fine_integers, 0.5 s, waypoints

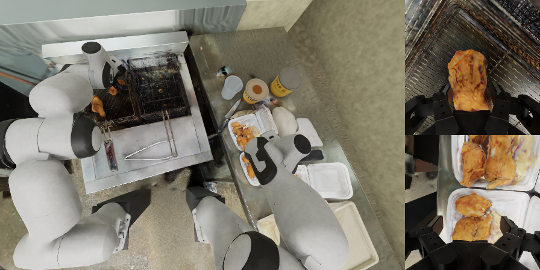R 270 -482 136, 0 0 -100, 37 -93 0, 85. L 696 265 -3, 0 2 -100, -65 -76 -2, 53. Camera 186 -65 965, 22 -16 -96, -5 -99 15
26983,-48225,13619,-30824,-5928,-15,8492,69607,26502,-342,-29292,10732,136,5264

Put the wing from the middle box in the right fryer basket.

26987,-48228,13594,-30829,-5906,-17,8497,68952,26277,-25,-25032,19070,86,5277
